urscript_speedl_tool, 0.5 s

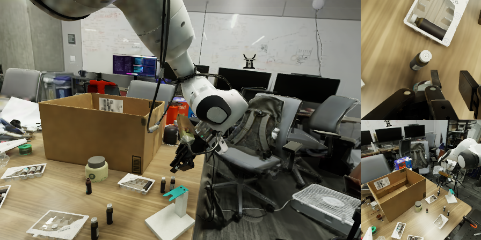R 8 349 593, -55 83 11, -15 -23 96, 22. Camera 449, 2 27 96, 100 -9 0

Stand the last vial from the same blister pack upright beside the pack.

speedl(in_tool([0.048, 0.019, 0.019, 0.27, -0.44, -0.52]), a=5)
rq_move(186)
